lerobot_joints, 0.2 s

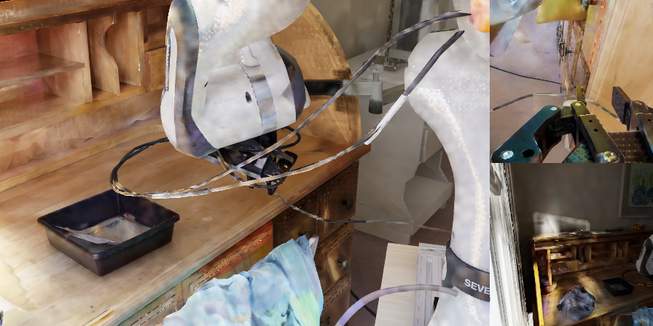R joints 71 43 -78 -157 57 161 49, 343 -236 267, -3 -42 -91, 97 -24 8, 34. Camera 108 661 715, 26 -88 -40, -96 -28 0
{"j1.pos": 70.8, "j2.pos": 42.9, "j3.pos": -78.0, "j4.pos": -156.8, "j5.pos": 56.7, "j6.pos": 160.8, "j7.pos": 49.0, "grip.pos": 39}

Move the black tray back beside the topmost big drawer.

{"j1.pos": 75.3, "j2.pos": 47.3, "j3.pos": -79.9, "j4.pos": -155.4, "j5.pos": 54.9, "j6.pos": 154.4, "j7.pos": 56.4, "grip.pos": 38}
